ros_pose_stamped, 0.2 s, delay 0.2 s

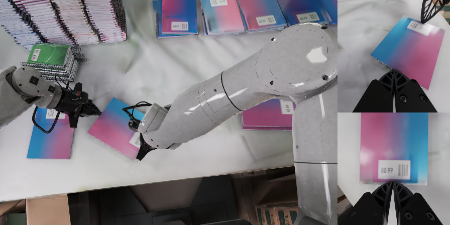R 316 47 29, 14 21 -97, 81 -59 -1, 0. L 440 214 26, -5 -56 -83, -100 9 -1, 0. Camera 109 8 815, 36 -4 -93, -12 -99 0
right_pose: {position: {x: 0.3159, y: 0.0467, z: 0.0289}, orientation: {x: -0.885, y: -0.447, z: -0.110, w: 0.061}}
right_gripper: {position: 0.0000}
left_pose: {position: {x: 0.4397, y: 0.2137, z: 0.0263}, orientation: {x: 0.642, y: -0.708, z: 0.201, w: 0.214}}
left_gripper: {position: 0.0000}

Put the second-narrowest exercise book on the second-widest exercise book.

right_pose: {position: {x: 0.3216, y: 0.0510, z: 0.0389}, orientation: {x: -0.885, y: -0.445, z: -0.122, w: 0.065}}
right_gripper: {position: 0.0001}
left_pose: {position: {x: 0.4351, y: 0.2073, z: 0.0327}, orientation: {x: 0.638, y: -0.709, z: 0.202, w: 0.224}}
